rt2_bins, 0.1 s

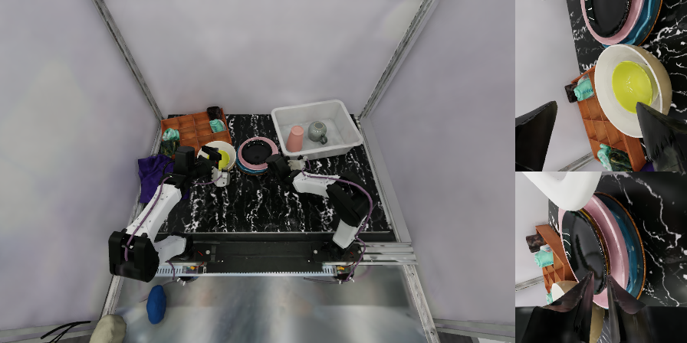R 385 -47 100, 84 1 -55, -52 -30 -80, 13. L 332 188 201, 60 -61 -52, -57 14 -81, 83. Camera -178 15 971, 51 0 -86, 0 -100 0

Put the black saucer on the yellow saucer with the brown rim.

0 122 112 135 128 128 129 91 128 128 128 128 128 128 1
